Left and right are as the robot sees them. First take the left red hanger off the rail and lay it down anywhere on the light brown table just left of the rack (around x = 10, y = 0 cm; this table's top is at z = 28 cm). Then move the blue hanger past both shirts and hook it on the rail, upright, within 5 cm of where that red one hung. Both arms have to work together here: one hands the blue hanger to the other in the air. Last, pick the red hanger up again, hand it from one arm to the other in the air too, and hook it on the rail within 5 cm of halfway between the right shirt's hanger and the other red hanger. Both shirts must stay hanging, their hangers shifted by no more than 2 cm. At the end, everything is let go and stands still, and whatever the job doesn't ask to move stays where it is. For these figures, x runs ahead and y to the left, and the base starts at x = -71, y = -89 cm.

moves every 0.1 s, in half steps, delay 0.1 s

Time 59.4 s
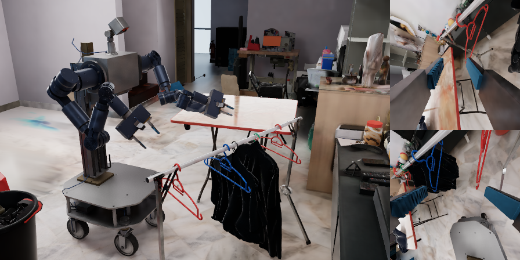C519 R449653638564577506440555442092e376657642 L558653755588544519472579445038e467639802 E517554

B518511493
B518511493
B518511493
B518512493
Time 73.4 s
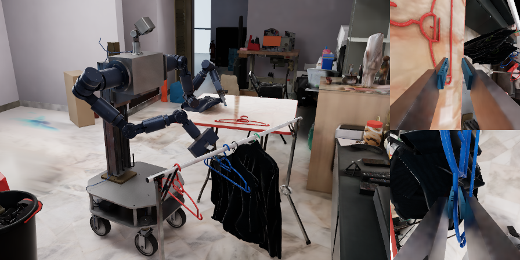C519 R531695669562578498433552447007e416651665 L553669846531577444478449417037e486660875 E517554

R498488500 L482506440498526502505
R498474502 L474510414497538505500e511492512
R489464517 L470512396495544507500e521490512
R482460531 L466512389496548509500
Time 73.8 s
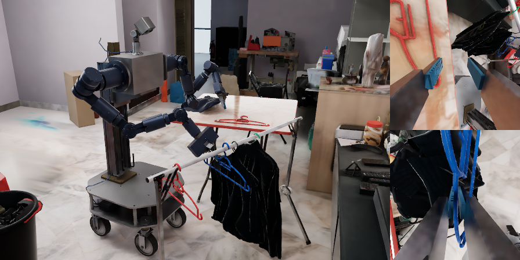C519 R530690671562578499433553448007e415651666 L547671830513576437460446426042e490659875 E517554

R467472546e487510507 L468510384495550507500
R454482558e478516511 L468510386495548505500
R434488562502508502494 L468512386495548505500
R424488562505516503494 L466510387497548505500
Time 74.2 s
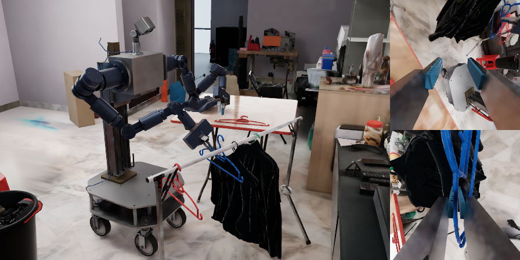C519 R521686682562578497431553450007e412654671 L540674805486574435438442447042e499657869 E517554

R424486554509530504494 L464508387497544503500
R428484545515542505494 L464508385496542499500
R448484534513542503494e493498541 L460506386497538495500
R468486524511538504494e511488522 L456504389496536491500e531492436
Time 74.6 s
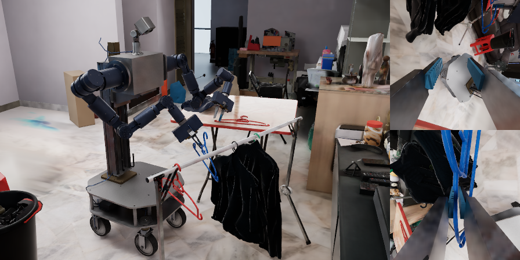C519 R508683691558581490420554473007e406657681 L533676784468573440427441467042e508656859 E517554

R482488512507530505494 L452502390494530485500e517498439
R490488510505526503494 L449500393494526481500
R495492507504518501494 L445498394492520473500
R497494505502508502494e520490479 L443496396491514469500
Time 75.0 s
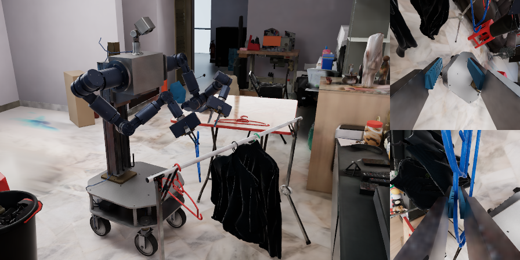C519 R504681694553583482415553495007e409654685 L522676758466576445413453488042e510657843 E517554

R498496502e520492463 L438494399490508463500
R499498496 L434492400489504459500
L435492406489504461500
L441490413490504463500
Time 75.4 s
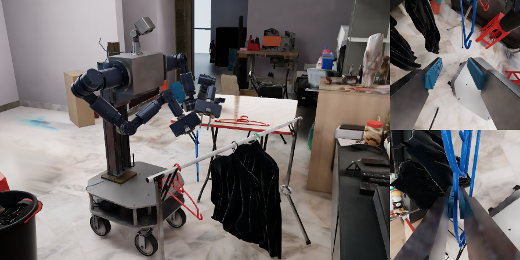C519 R503680694552583481415553497007e411653682 L509676737485579440402478495042e503661832 E517554

Re512494473 L453492431491502469500
Re515492468 L463494445492502475500
L475496465496500484500
L485496479498500490500e461508474
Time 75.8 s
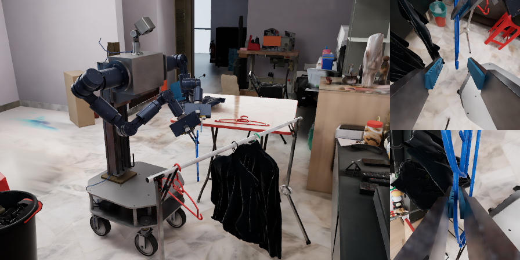C519 R503680694552583481415553496007e412653679 L501674725499577436400496497042e496663824 E517554

L493498489e467508483
Re510494481 L495500497
Re509494484
hold
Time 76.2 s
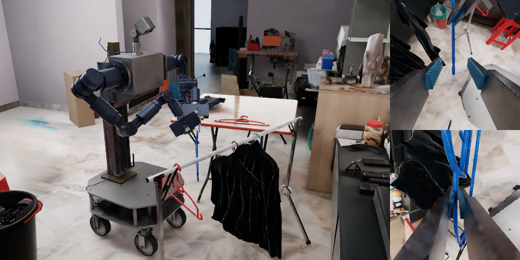C519 R503680694552583481415553497007e413652678 L500674724500577436400498498042e492664822 E517554

hold
hold
L501508494
L501514487
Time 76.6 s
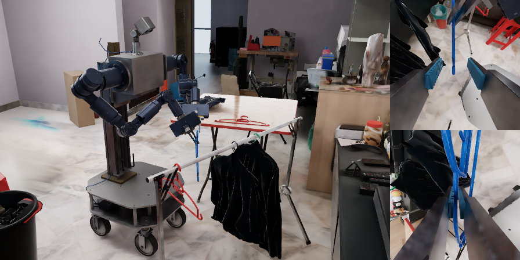C519 R503680694552583481415553496007e413652677 L500675723501577436400498497042e492664821 E517554

L502526475
L500538465500500502500e463506484
L501538467e459506481
L500532471
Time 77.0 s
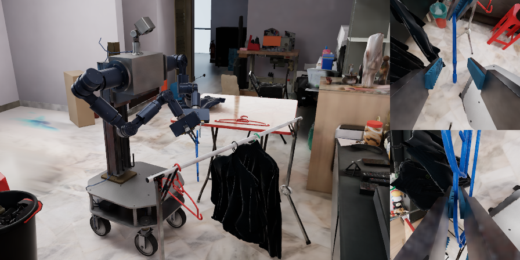C519 R503680694552583481415553496007e413652677 L500682718500577436400498497042e489665820 E517554

L500522482
L499512488
L501504494e485498487
Le485498487
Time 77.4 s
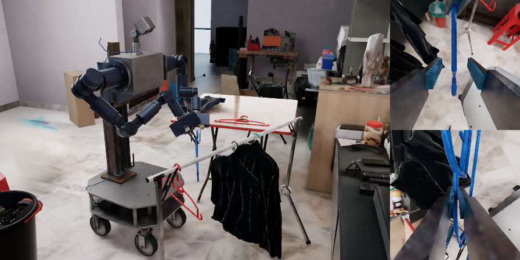C519 R503680694552583481415553496007e413652677 L500685715500577436400498498042e486665819 E517554

hold
hold
hold
L500500500502500500460
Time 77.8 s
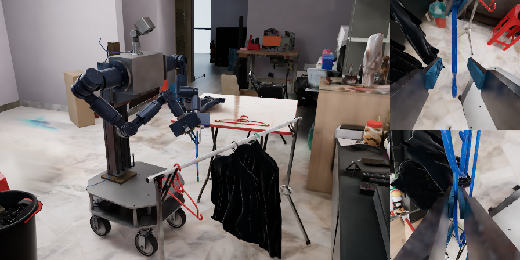C519 R503680694552583481415553496007e413652677 L500685714500577436400498497042e484665818 E517554

L500500500502500500460
L500498500500500500476
L500500500500500500493
L500500500500500500493
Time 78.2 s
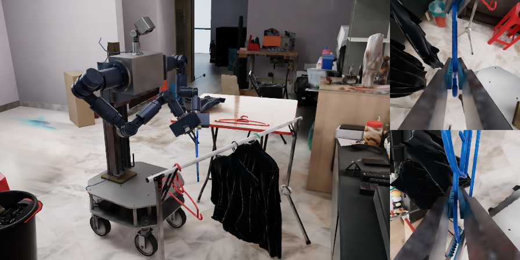C519 R503680694552583481415552496007e413652677 L500686715500577437400498497007e484665818 E517554

L500498500500500500493
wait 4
R500500500500500500528
R500500500500500500528
R500500500500500500516
hold
hold
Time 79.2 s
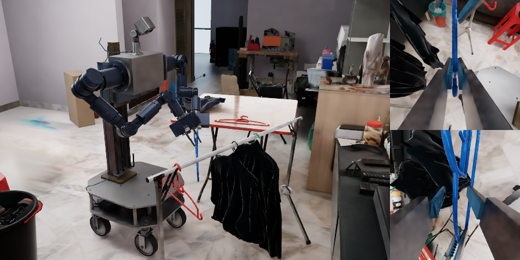C519 R503681694552583481415553497034e413652677 L500686715500577437400498497007e484665818 E517554

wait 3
R494488501
R489478505
R477462509
R468446513e516486498
R468446513e519482494
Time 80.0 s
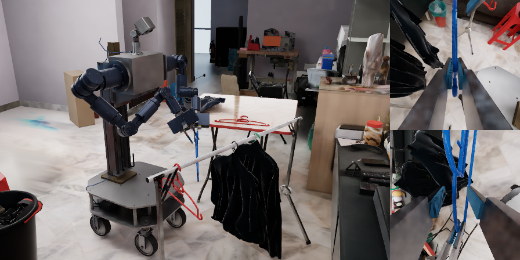C519 R499673696552583481415553497034e414651678 L500686715500577437400498497007e484665818 E517554

R474454510
R483470506
R489480505
R495490503e510492490
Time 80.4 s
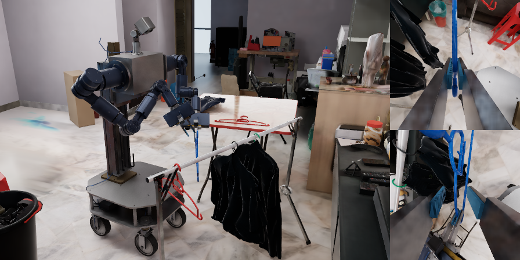C519 R494666697552583481415552497034e417649678 L500686715500577437400498497007e484665818 E517554

Re508494488
hold
hold
hold
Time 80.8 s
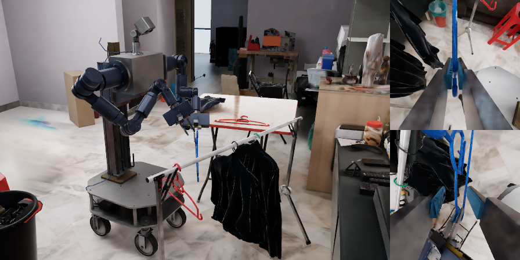C519 R494666698552583482415553497034e418648676 L500686715500577437400498497007e484665818 E517554

R494500493498496502500
R489500486497490503500
R473498471491480506500 L509500510494500501493
R460498460486472509500 L515498521488500503493e483514535
R457498454484468510500e494502436 L534500550475502508493e481524586
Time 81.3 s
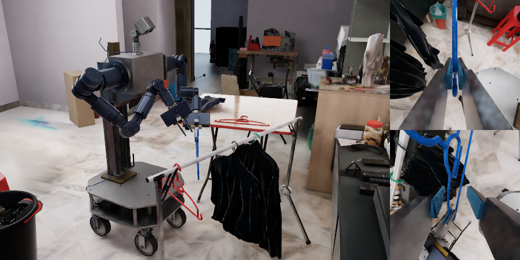C519 R489666692551584483414548481034e417649670 L502685716499574433400497498007e483667826 E517554

R459498454484468510500e491502434 L549498569463502510493
R466500461487474507500 L557500589458498512493
R472500469491480506500 L559496597456496512493
R481500478493486504500 L559494603461492511493
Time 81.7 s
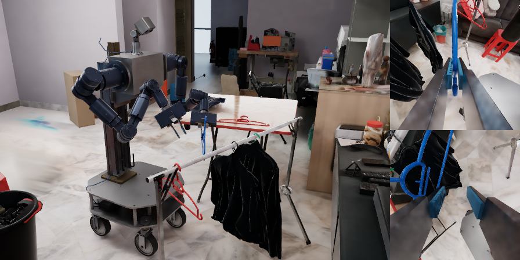C519 R481666684549586485418540459034e415650661 L513684733494550414401489501007e480669852 E517554

R489498486497492503500 L555492606465490510493
R495498495 L552492609474486510493
L550494610482482510493
L547504608492480508493
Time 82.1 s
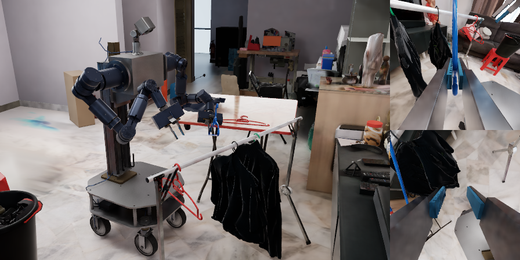C519 R480665683549586485419538456034e414650658 L525682756500531405402483494007e476662879 E517554

Re503494487 L549512608500476510493e468460573
Re503492485 L551520605509476510493e471462560
L553526605514476509493
L557530598518474508493
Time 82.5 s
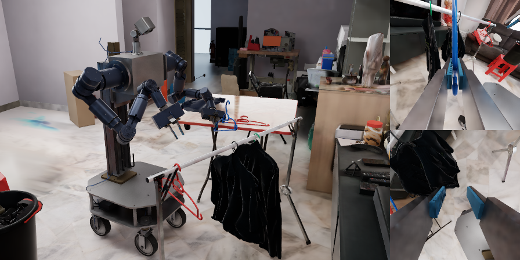C519 R480665682549586486419538456034e415649657 L536686778515536408406477476007e470655892 E517554

L562532592521474510493
L579530566524472507493
L592530543527470502493
L595520505524476497493
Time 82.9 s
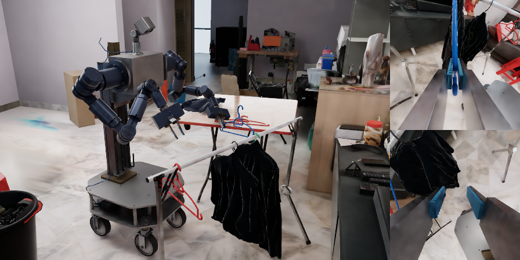C519 R480665683549586486419538456034e415649656 L552693794532552421415478452007e471654892 E517554

Re502492483 L593512477521480495493
Re504490483 L587504458519482494493
L581502449517484492493
L576500446514486491493
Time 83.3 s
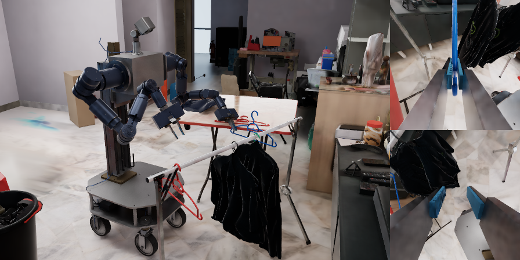C519 R480665683549586486419538456034e416648655 L570696787544562435423489438007e480662876 E517554

L574500446515486493493
L563498453513488495493
L554496459509492494493
Re505490485 L537498473505494497493
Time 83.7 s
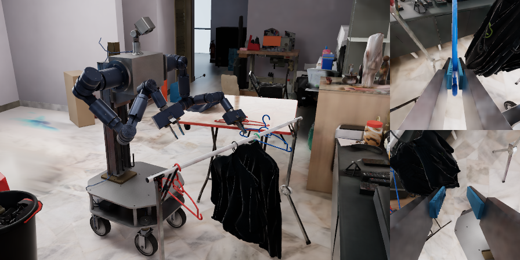C519 R480665683549586486419538456034e416648654 L584696777552565445428498431007e488666860 E517554

Re504490483 L521498483503496497493
L510498491
hold
hold
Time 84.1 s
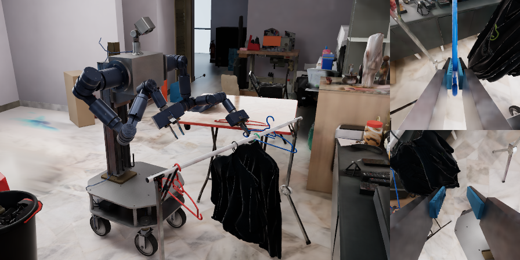C519 R480665683549586486419538456034e416647653 L587696775553566447429500429007e491666854 E517554

hold
L508500492
L517500484
L528502471
L537504463
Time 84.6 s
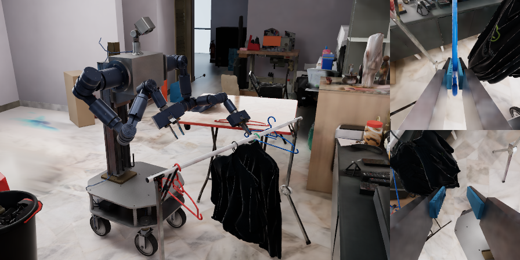C519 R480665683549586486419538456034e416647653 L590697772553566447429500429007e494665851 E517554

L535510465
L530518471
L520524479
L513526487
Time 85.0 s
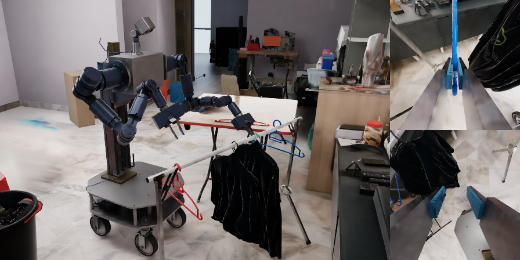C519 R480665683549586486419538456034e416647653 L596701766553566447429500429007e498664846 E517554

L509522494
L503518497
L500508500
hold
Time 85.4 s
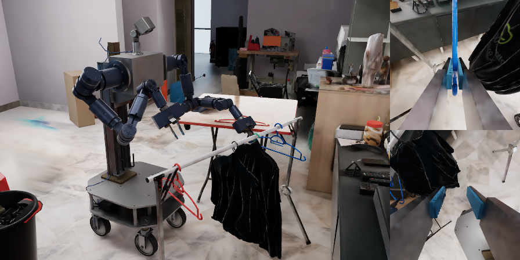C519 R480665683549586486419538456034e416647653 L597705765553566447429500429007e498664845 E517554

hold
hold
hold
L500500500502498500529
L500500500502498500529
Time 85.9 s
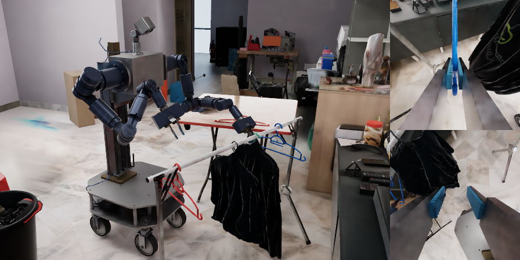C519 R480665683549586486419538456034e416647653 L597705765554566447430501429019e498664845 E517554

L500498498500500500517
hold
hold
hold
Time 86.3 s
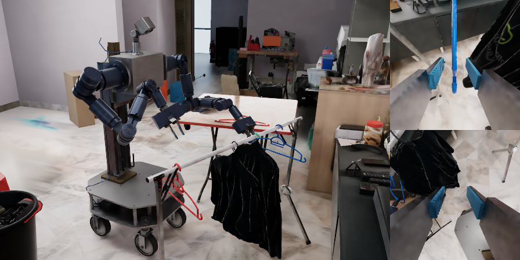C519 R480665683549586486419538456034e416647652 L597705765554566447430500429036e498664845 E517554

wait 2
R504500499498494498500 L497488505
R508500500498488498500 L494474508
R517500504496474501500 L487452513
R524500505494462501500 L484436520
R530502504494456499500 L487432542504496507500
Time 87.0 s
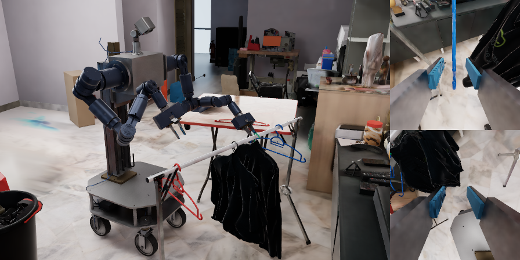C519 R483665684551586492429537439034e416645648 L595695767554565447430501429036e499663846 E517554

R534502505492454500500 L491430561507492511500
R534500505492452502500 L502432580511490514500
R534500507492452502500 L507440595515488519500
R533502511489454498500 L511442602515486521500
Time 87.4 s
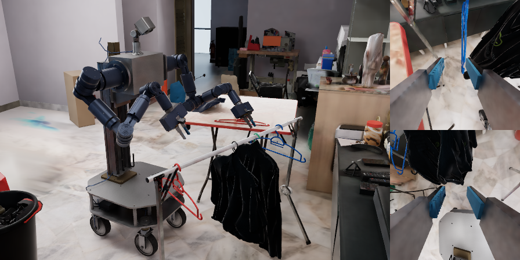C519 R490666685551586506456531416034e416641640 L594682783549575457435498424036e506659851 E517554

R534502513487454497500 L511442602515484521500
R533504519485454497500 L511450604515484521500
R532506525481454496500e517490511 L512458608515484521500
R532506532477456491500e518496525 L515476611515484521500
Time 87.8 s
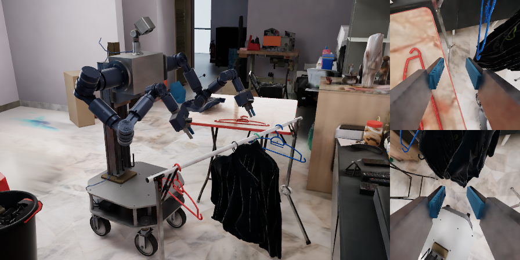C519 R497667689550586512490520403034e418636637 L596672806540587471445498416036e518649856 E517554

R532506540477460489500 L518490613515484521500
R531510544475462487500 L519518609513486520500
R531508546472462486500 L522538604512486518500
R530510551470464484500e518504541 L518552588512488516500
